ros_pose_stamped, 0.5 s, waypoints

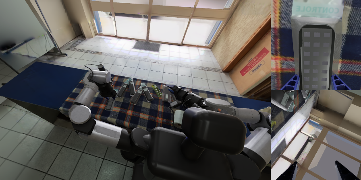R 417 80 214, 57 75 -34, -11 48 87, 55. L 296 493 90, 13 -6 -99, 13 -99 8, 44. Camera -103 195 800, 60 15 -79, 24 -97 0
right_pose: {position: {x: 0.4167, y: 0.0797, z: 0.2140}, orientation: {x: 0.106, y: 0.811, z: 0.500, w: 0.286}}
right_gripper: {position: 0.0546}
left_pose: {position: {x: 0.2955, y: 0.4932, z: 0.0899}, orientation: {x: 0.995, y: 0.067, z: 0.061, w: 0.034}}
left_gripper: {position: 0.0436}

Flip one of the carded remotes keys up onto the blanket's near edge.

right_gripper: {position: 0.0561}
left_pose: {position: {x: 0.2637, y: 0.5373, z: 0.0308}, orientation: {x: 0.998, y: 0.002, z: 0.069, w: -0.002}}
left_gripper: {position: 0.0000}
